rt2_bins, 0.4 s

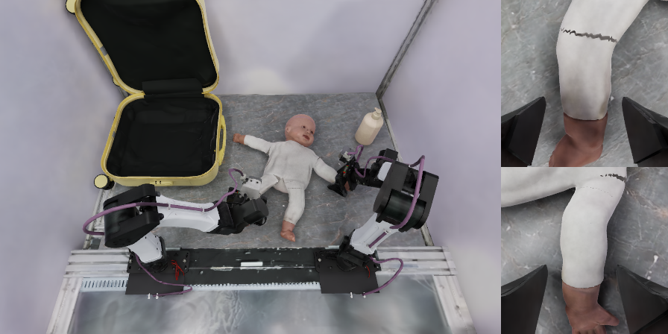R 296 -315 25, 48 69 -54, 82 -58 -3, 76. L 180 12 30, 71 -23 -67, -31 -95 0, 80. Camera -181 -8 937, 50 1 -86, 0 -100 -1

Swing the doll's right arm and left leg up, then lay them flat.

0 134 144 162 125 148 120 0 126 132 142 132 131 129 15
